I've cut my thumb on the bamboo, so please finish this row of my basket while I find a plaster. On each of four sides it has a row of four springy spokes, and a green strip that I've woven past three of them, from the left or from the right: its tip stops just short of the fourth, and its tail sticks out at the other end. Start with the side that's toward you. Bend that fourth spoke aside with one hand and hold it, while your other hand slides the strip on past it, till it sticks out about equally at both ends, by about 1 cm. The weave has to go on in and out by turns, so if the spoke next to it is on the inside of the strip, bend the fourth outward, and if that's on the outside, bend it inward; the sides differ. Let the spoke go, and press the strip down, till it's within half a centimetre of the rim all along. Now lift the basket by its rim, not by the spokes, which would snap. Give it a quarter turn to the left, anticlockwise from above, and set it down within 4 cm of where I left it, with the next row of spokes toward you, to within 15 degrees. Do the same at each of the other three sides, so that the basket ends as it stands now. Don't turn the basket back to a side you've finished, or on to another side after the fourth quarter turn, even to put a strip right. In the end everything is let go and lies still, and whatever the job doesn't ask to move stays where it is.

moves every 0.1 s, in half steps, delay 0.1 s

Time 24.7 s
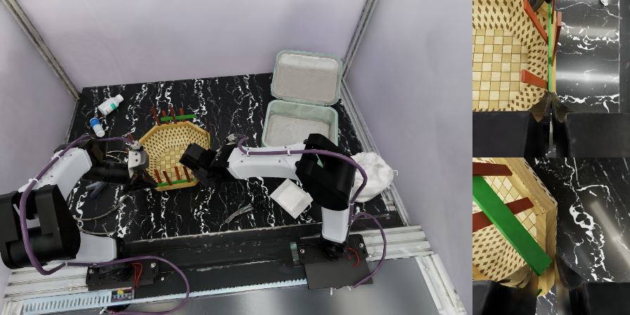C557 R467696356478579557570554453017 L435686343583553517519501402002

R502506498 L498504498
R502506496
R502506496 L498496498500500502521
R502506496 L498492498500500502521
R502506498498498500534 L498474500500500502518
R502506498498498500534 L502450500
R504504497498498500529 L492430499501498494500
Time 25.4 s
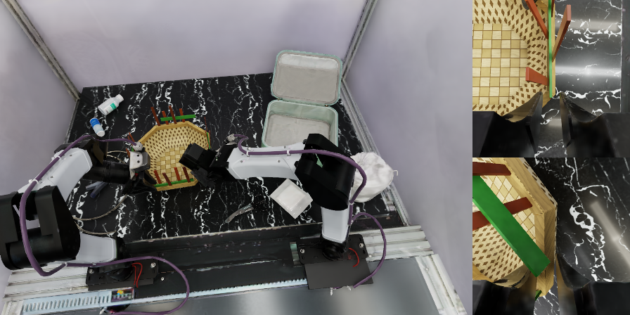C557 R467698355480580557571552452048 L433687342580558516518501402022

R499486496 L486412498503498492500
R497460496501498506500 L480406501499496490500
R499444496501498506500 L476408501498494488500
R509420489501498506500 L480408516488486486500
R516398486501498508500 L486412530478480485500
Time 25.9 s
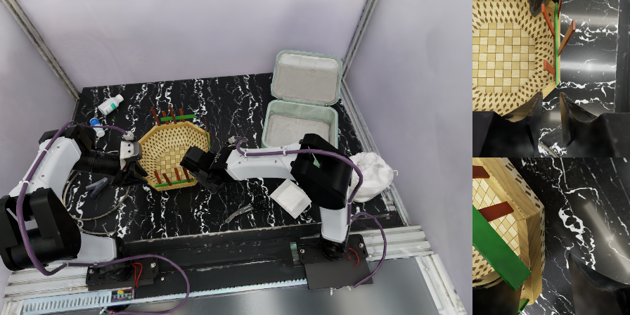C557 R469698355482581556572550452050 L428675345579559518521502402022

R527402477503498508500 L487412567468472486500
R536418470503500508500 L484410597457464487500
R547444464505492505500 L478426628451458486500
R558468459506484497500 L476444644447456485500
R547472466517462490472 L477478646446454483500
